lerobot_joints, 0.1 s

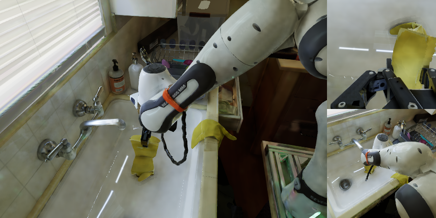R joints 16 22 -24 -125 20 152 -28, 587 -82 182, 12 0 -99, -10 99 -1, 39. Camera 391 433 828, 18 -73 -66, -97 -24 0
{"j1.pos": 16.0, "j2.pos": 21.7, "j3.pos": -23.5, "j4.pos": -124.6, "j5.pos": 19.7, "j6.pos": 152.1, "j7.pos": -28.3, "grip.pos": 44}

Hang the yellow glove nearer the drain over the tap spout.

{"j1.pos": 18.6, "j2.pos": 12.7, "j3.pos": -28.3, "j4.pos": -123.7, "j5.pos": 12.2, "j6.pos": 143.7, "j7.pos": -23.1, "grip.pos": 1}
